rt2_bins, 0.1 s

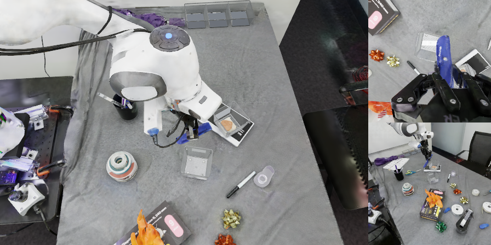R 660 -105 232, 15 -8 -98, 1 100 -8, 32. Camera 609 -408 894, 3 45 -89, 100 -7 0

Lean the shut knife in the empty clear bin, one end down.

0 135 121 126 130 124 120 254
